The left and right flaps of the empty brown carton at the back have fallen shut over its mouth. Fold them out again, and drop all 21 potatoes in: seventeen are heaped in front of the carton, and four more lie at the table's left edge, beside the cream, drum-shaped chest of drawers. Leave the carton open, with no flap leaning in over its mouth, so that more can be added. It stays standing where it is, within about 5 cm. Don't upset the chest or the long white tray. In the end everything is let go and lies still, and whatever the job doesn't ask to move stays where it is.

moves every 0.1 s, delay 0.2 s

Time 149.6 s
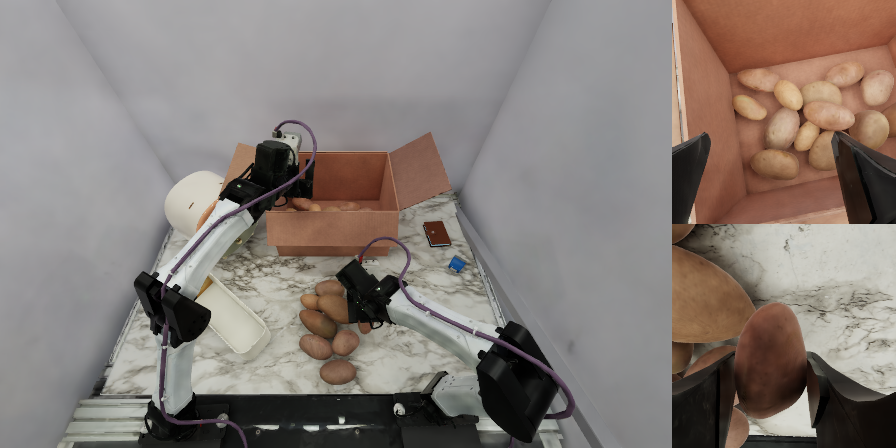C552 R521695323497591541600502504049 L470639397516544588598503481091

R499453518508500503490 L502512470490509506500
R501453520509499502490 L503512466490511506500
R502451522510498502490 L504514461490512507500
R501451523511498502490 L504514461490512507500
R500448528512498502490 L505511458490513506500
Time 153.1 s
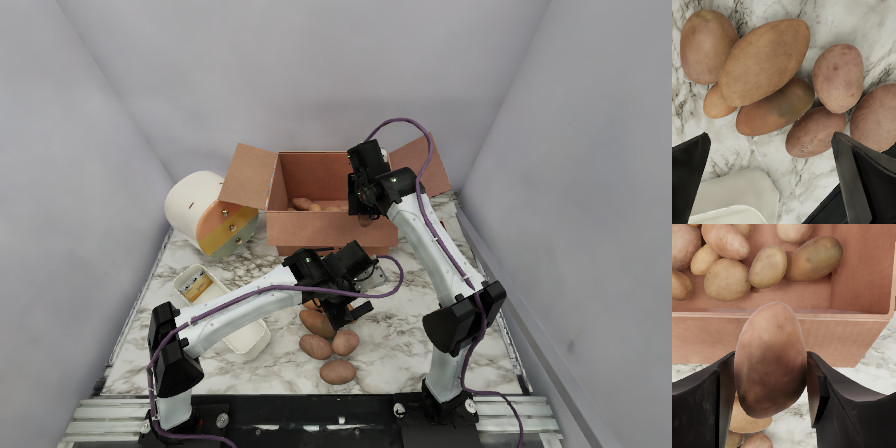C552 R521643375497573569600503501049 L502675320528593525542512410091

R501476509509501503490 L505521480493503507500
R501480508508501502490 L504520481493503507500
R500484507506500502490 L505521480493503507500
R499487505505500502490 L504523479493503508500
R499491504504500502490 L503523479493503508500
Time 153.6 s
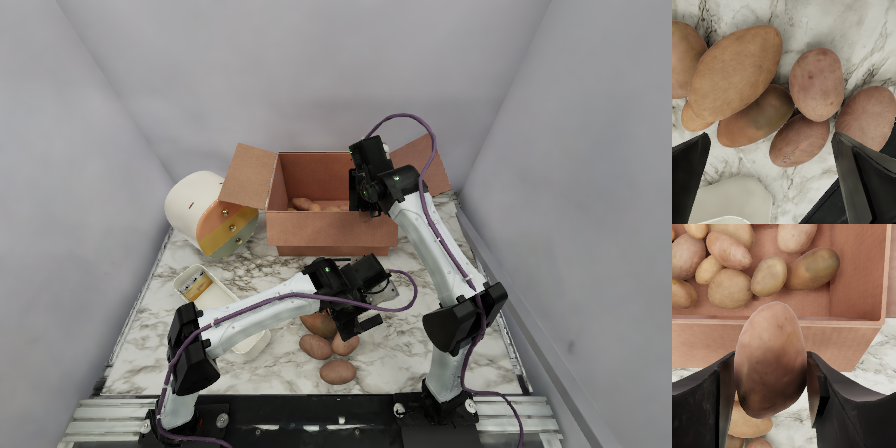C552 R521639377497570572600504501049 L507680315525595521537510408091

R499496502 L502522480493503508500
L501521481494502507500
R500501498 L500519482494502507500
R501501497 L499519482494502506500
R501501497 L500520482494502506500
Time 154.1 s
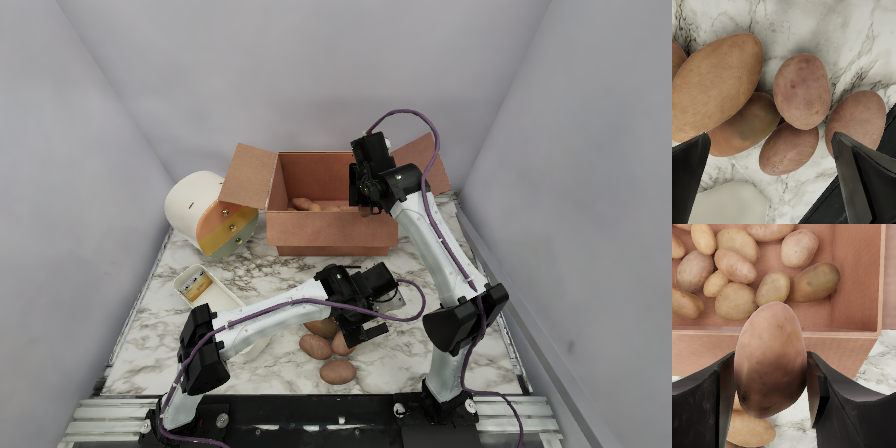C552 R521636379496566575600506501049 L510684312523596518533510406091

R501502497 L500520482494502506500
R501502497 L499520484495502506500
R501501497 L498519486495501506500
R500498498 L497516487495500505500
R500496498 L496516489495500505500
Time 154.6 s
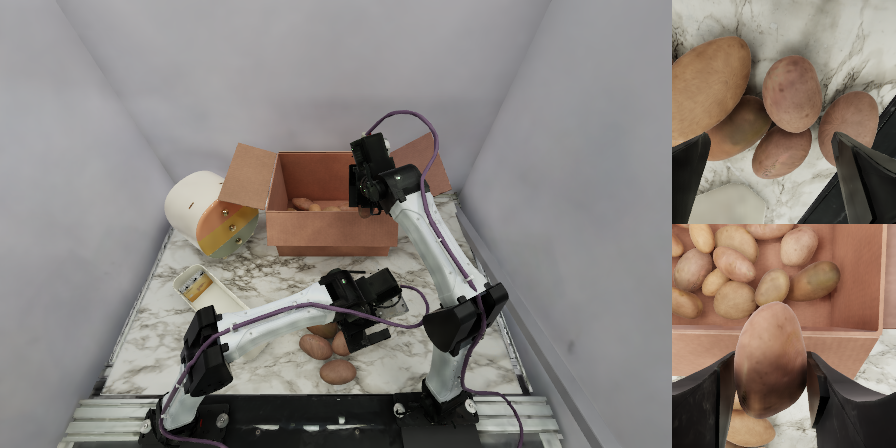C552 R521638378496567574600505501049 L511685310523596516531509405091

R500497499 L496516489495500505500
L496516489495500505500
L496515490496500505500
L496511491496500504500
L495507493497500503500
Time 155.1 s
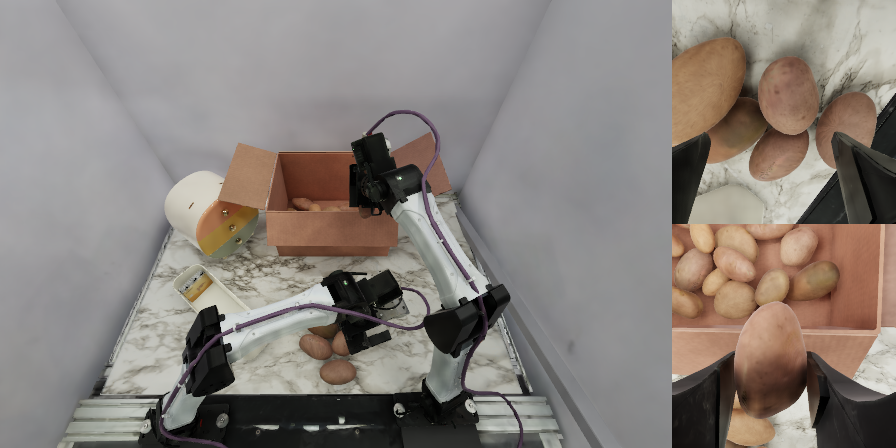C552 R521637378496567574600505501049 L511687309522597515530508405091

L494503496498499503500
L495502499
L496500500
hold
hold
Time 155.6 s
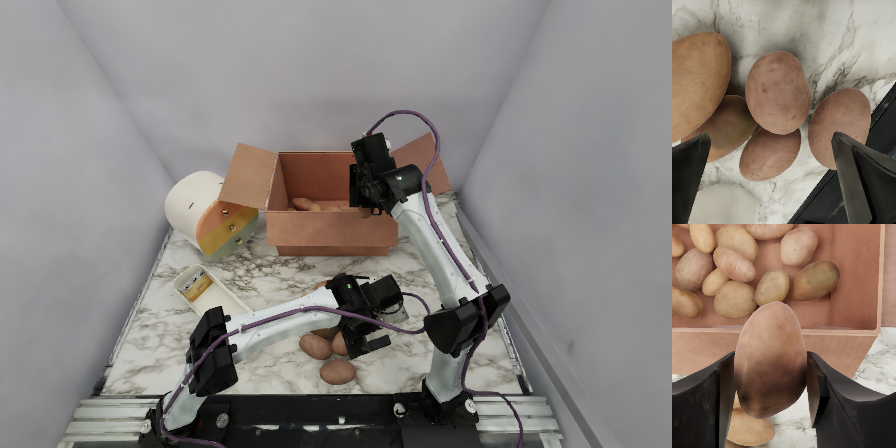C552 R521637378496567574600505501049 L510689307518598512530506405091

hold
hold
hold
hold
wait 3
R500502500
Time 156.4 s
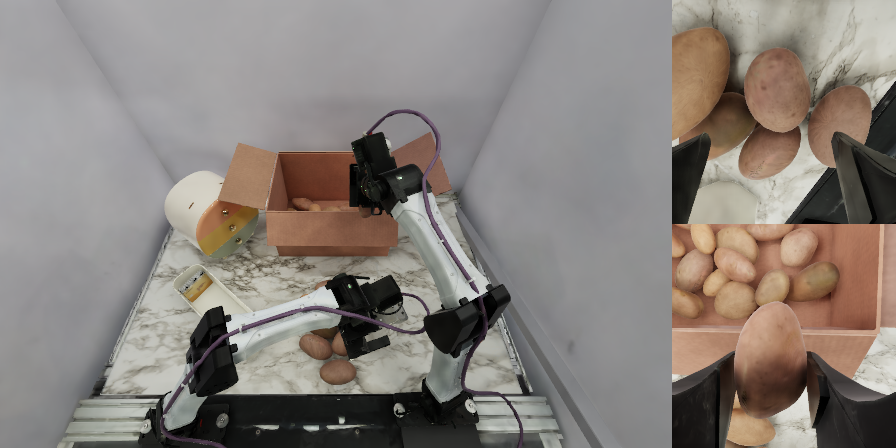C552 R521636378496566575600506501049 L510689306518598512530506405091

R499494508502500500490 L502507501500500499491
R498487516505499500490 L503515501499499499491
R496481526510500500490 L503527501499499499493
R496484532512501499490 L504537500498499499500
R494491539512501498490 L505540500
R494491546512502497490 L507538501498499498500
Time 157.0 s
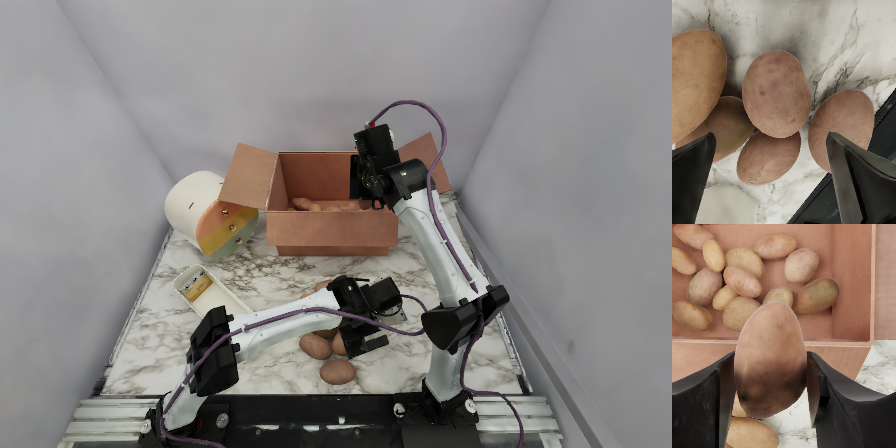C552 R521630381494561579600508501049 L509693306516598511530506405083

R495496551511501497490 L508532502499499496500
R498503551510501497490 L509528502499499495500
R502519543506501497490 L507523502500499495500
R503529535503501497490 L506520502500499496500
R503537528501500498490 L506516502500499496500
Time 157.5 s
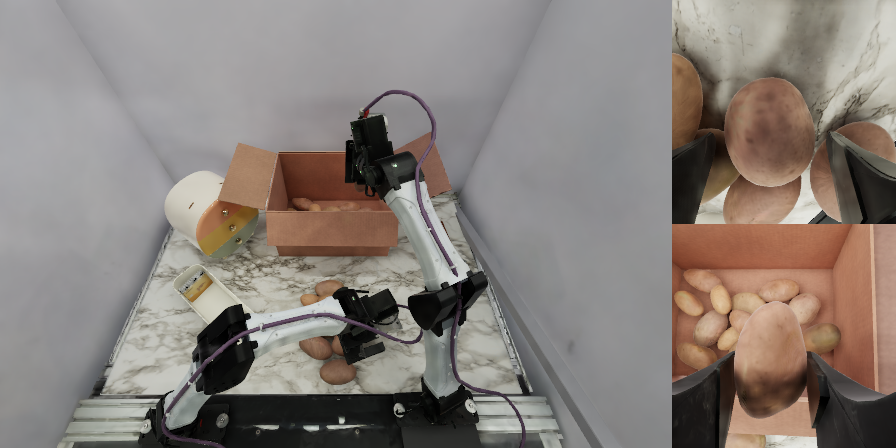C552 R519628395495552585600506502049 L509706306515598510531505405083

R502545523498500498490 L504514502500499497500
R502545518497499499490 L503511501
R502537514 L502510501
R500528511501498501490 L501509501499500499460
R500521508501498501490 L501509501499500499460
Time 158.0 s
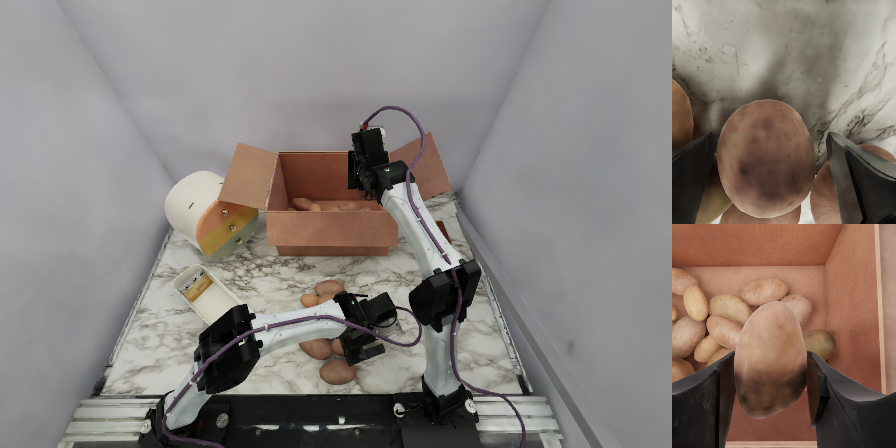C552 R522643402499556583600503499049 L510710306517598510531504405083

R498499502503498502540 L500506501499500499460
R497485500505498502540 L501505501499500499460
R497476490504497502540 L502494501500498499460
R497469480502497502508 L502484502500497500460
R499463469500495501500 L503470503501494501490
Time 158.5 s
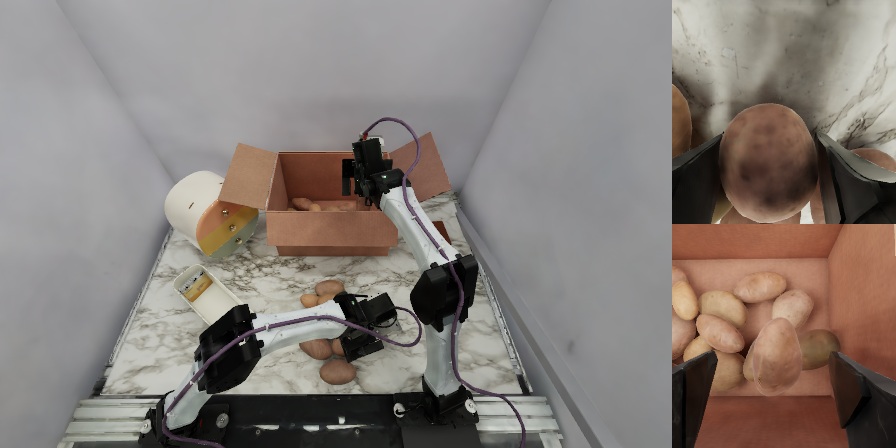C552 R522650403499557582600503499087 L510711306517598510531504405064

R503460461497494501500 L504458504502491502490
R508470459494493499500 L503449510505487500490
R512483460492491497500 L499447514506485499490
R514497464490490495500 L493452516506484500490
R516507468488489494500 L490453521506485498490
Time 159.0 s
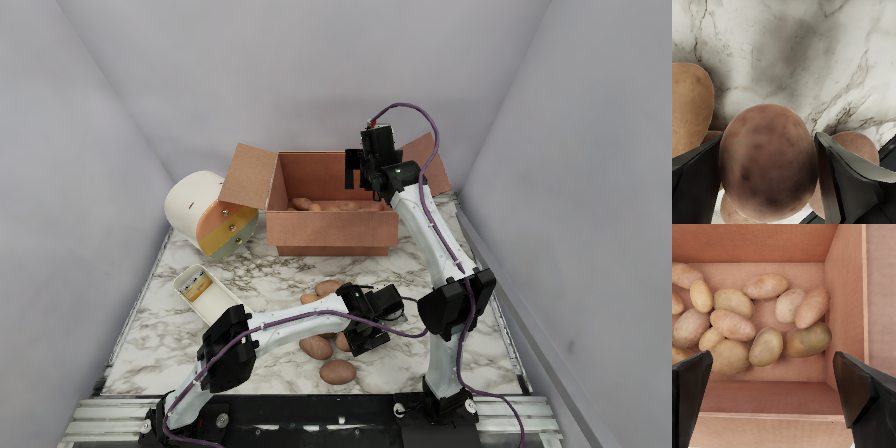C552 R524635395495555583600506502092 L513701308517598512539505408064

R520512471488489493500 L490453529508484495490
R521514471488489493500 L489453534509484492490
R514513476490490494500 L491460528508487493490
R513514474490489495500 L494453529509489490490
R514517473489488495500 L496444530511489487490
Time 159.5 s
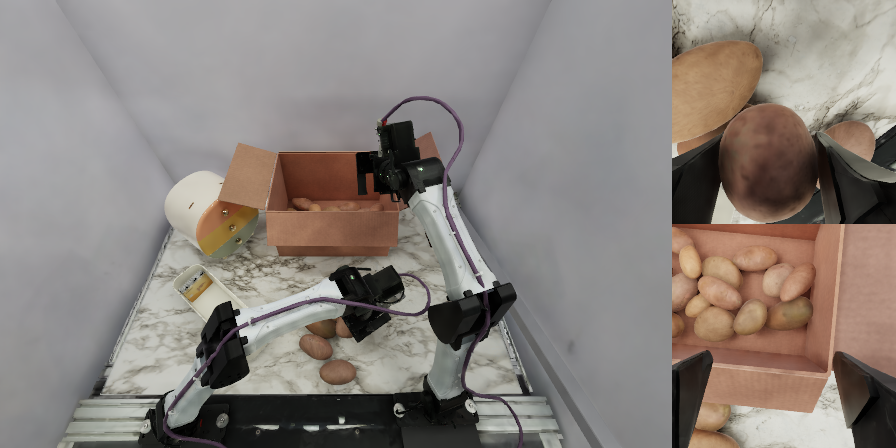C552 R532632387491561579599501510092 L511690315515597520554509416064

R517520472488487494500 L497438533512489484490
R521521467487485494500 L493432537514487483490
R521521464487483495500 L492429539515487482490
R514520468488485496500 L495436531514490484490
R510520468489485497500 L495437531515490483490
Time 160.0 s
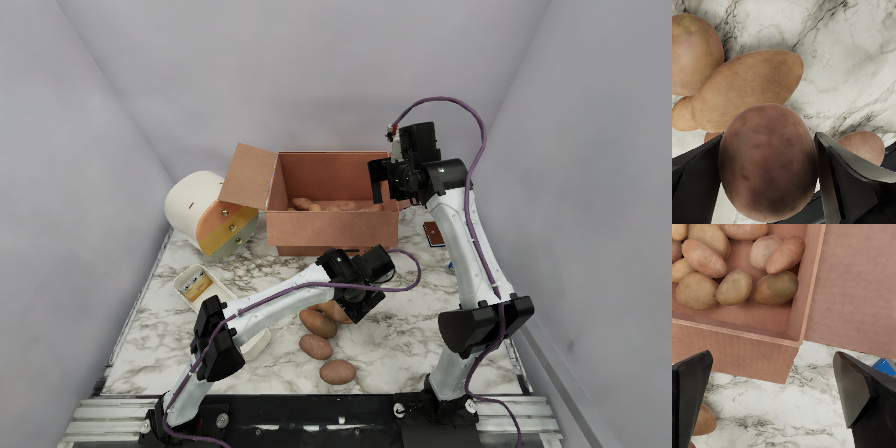C552 R539632379487567573598498520092 L509682324519594527564509424064

R506521468489484497500 L495437532515490483490
R506525466488483498500 L494434535516489481490
R505524465488483498500 L492429539518488480490
R503524465488483499500 L491425541519487480490
R497522472490486499500 L495433532517490482490
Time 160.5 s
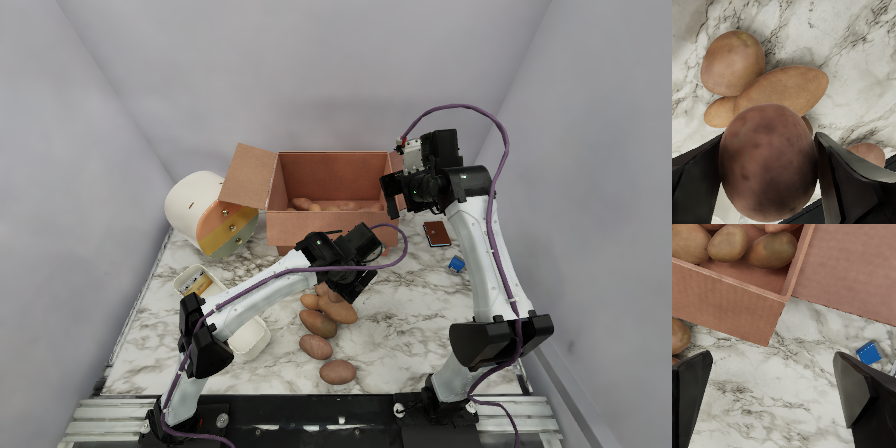C552 R546635370480573566594496533092 L505672333524590537573508432064

R496522471490486500500 L496432532518490482490
R495521477491489500500 L497442524515493485490
R495523473490488500500 L494437528517492484490
R494524470490488500500 L490430533519490482490
R493527465489486501500 L487423538521488481490
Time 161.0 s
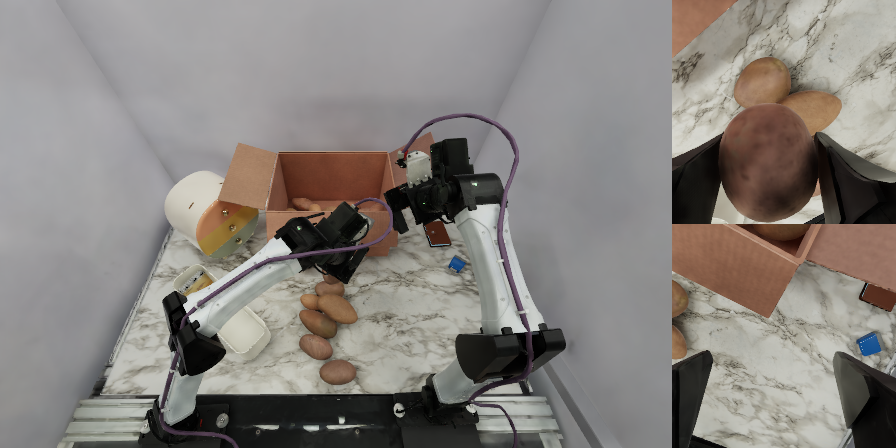C552 R547637363474577559589496545092 L502662342528584547580507441064

R493523471490489501500 L490428531520490482490
R494518479492491501500 L494434524518493484490
R491522477491490501500 L492435523518493484490
R488529469489488501500 L489432528519491484490
R487530467489487500500 L488430531520490484490
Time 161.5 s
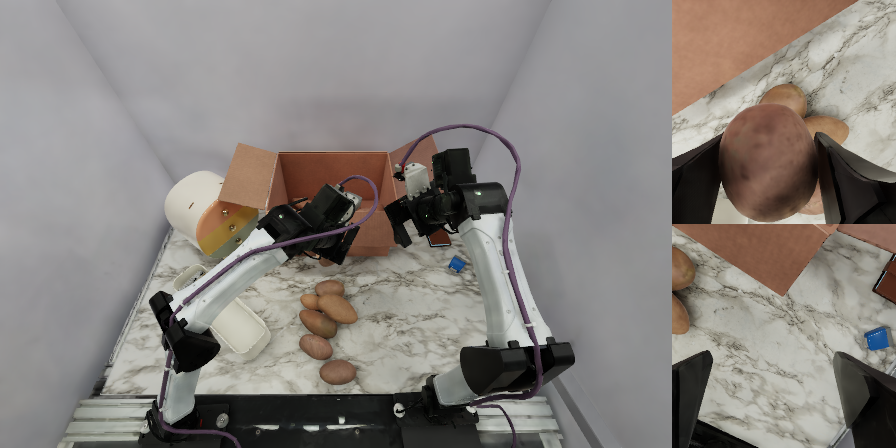C552 R546640356470579553585497553092 L499653350529577556586505448064

R490523474491490501500 L490434527519491485490
R485524472491488501500 L489437526519492486490
R480532465489485500500 L488441526518492487490
R475541459487482500500 L487441527518492488490
R472542459487480500500 L487440528519491488490
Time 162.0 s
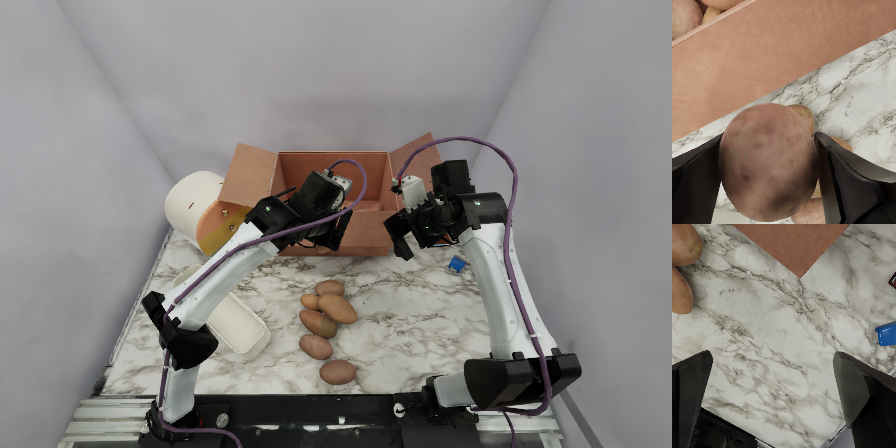C552 R545645349467582547580499559092 L495646357529571564589504455064

R471542464487480501500 L489446526518492489490
R469543469487479501500 L491455524516493490490
R467544475488479502500 L492459523515494491490
R464544478488480503500 L492458524515494491490
R462544483488481503500 L492459525515493491490
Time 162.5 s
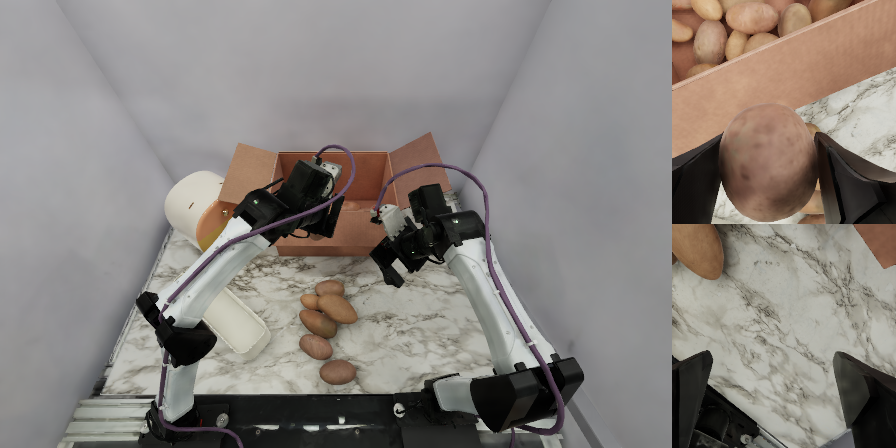C552 R537657338461587530567504574092 L491640363528565571592503461064

R460544487487481504500 L492460526515493492490
R460546489487482504500 L493465527515494492490
R461547488487483504500 L494470528514494493490
R466542486488485503500 L496472524513495494490
R471537486489487503500 L498474519512496495490
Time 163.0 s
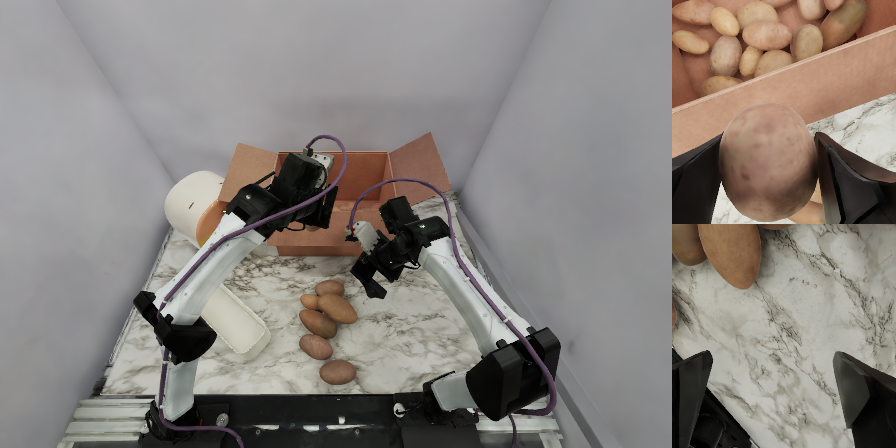C552 R524669335456588515551511585092 L488636368526561575594503466064

R477531486489489503500 L500475516511497495490
R482529484489490502500 L501472514511498494490
R484528482489491502500 L501471513512498494490
R484528481489491502500 L501470513512498494490
R485528481489491501500 L500472512511498494490
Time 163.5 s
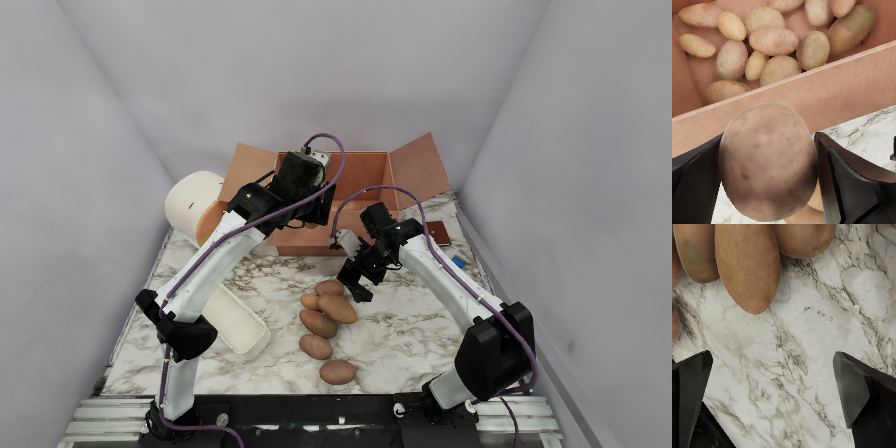C552 R516676336453588506541516590092 L487637370524560576595503468064

R486529481489491501500 L499476509509498495490
R489526481489492501500 L499480505507499496490
R490525482490492501500 L499484502505500497490
R491524482490492501500 L499488498503500498490
R491525482490492501500 L498491496
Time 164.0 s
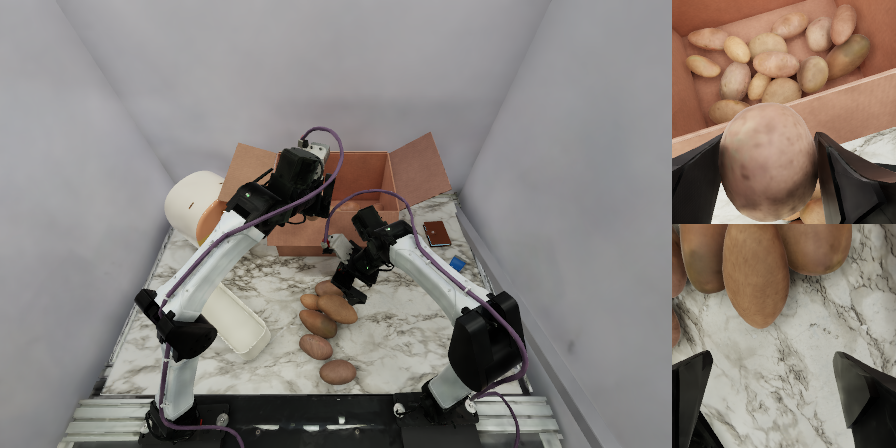C552 R512680336451587502535518592092 L488632374525553581595502470064

R491526482489492500500 L498494496
R491525482489492500500 L499498496
R491525482489492501500 L500503498
R492521482490493501500 L501506499
R494517482491494501500 L501507499
